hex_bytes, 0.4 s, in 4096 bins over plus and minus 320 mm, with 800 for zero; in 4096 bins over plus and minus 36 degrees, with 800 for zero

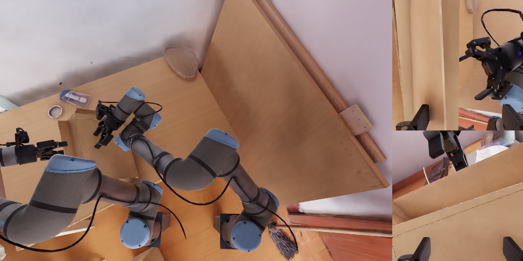R -456 988 294, -70 44 -57, -38 45 81, 88. L -553 944 251, 82 47 32, 44 -88 17, 88. Camera 1986, 1 94 33, 100 -1 0

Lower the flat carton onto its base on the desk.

7FF8027FE800800800760801817811800800800000
